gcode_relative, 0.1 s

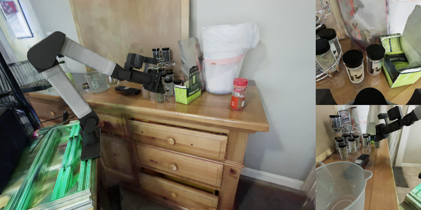R 364 113 59, 86 26 -43, 29 -96 1, 41. Camera 138 -588 360, 25 85 -46, 94 -33 -9

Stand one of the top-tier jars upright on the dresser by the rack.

G91 G1 X0.1 Y-0.1 Z0.4 A0.0 B0.0 C0.0 S27.5
